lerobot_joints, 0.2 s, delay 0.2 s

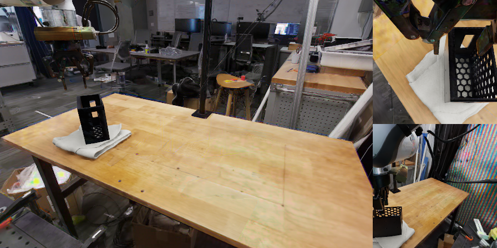R joints 16 4 12 -127 -2 131 -25, 472 250 209, -1 0 -100, 81 -59 -1, 54. Camera 63 -371 408, 79 41 -45, 47 -88 2
{"j1.pos": 15.6, "j2.pos": 3.6, "j3.pos": 12.4, "j4.pos": -127.2, "j5.pos": -1.7, "j6.pos": 130.9, "j7.pos": -24.8, "grip.pos": 61}

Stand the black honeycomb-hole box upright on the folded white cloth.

{"j1.pos": 15.1, "j2.pos": 3.3, "j3.pos": 13.0, "j4.pos": -127.0, "j5.pos": -1.2, "j6.pos": 130.1, "j7.pos": -25.6, "grip.pos": 60}
